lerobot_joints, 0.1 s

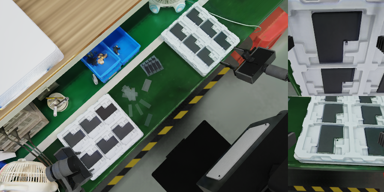R joints 66 -69 -69 -139 28 65 1, 320 -393 152, 80 1 -60, 3 -100 3, 92. L joints -116 -73 105 -94 -34 112 -108, 440 410 53, -1 -16 -99, 100 -5 0, 92. Camera 268 208 1187, 18 -17 -97, -70 -72 0
{"right_j1.pos": 65.5, "right_j2.pos": -68.5, "right_j3.pos": -69.4, "right_j4.pos": -139.2, "right_j5.pos": 28.0, "right_j6.pos": 64.5, "right_j7.pos": 1.4, "right_grip.pos": 100, "left_j1.pos": -116.4, "left_j2.pos": -73.2, "left_j3.pos": 105.4, "left_j4.pos": -94.2, "left_j5.pos": -33.6, "left_j6.pos": 112.1, "left_j7.pos": -108.4, "left_grip.pos": 100}

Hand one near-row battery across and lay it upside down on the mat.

{"right_j1.pos": 65.5, "right_j2.pos": -68.5, "right_j3.pos": -69.4, "right_j4.pos": -139.2, "right_j5.pos": 28.0, "right_j6.pos": 64.5, "right_j7.pos": 1.4, "right_grip.pos": 100, "left_j1.pos": -116.3, "left_j2.pos": -73.1, "left_j3.pos": 105.0, "left_j4.pos": -94.2, "left_j5.pos": -34.1, "left_j6.pos": 111.9, "left_j7.pos": -108.9, "left_grip.pos": 100}
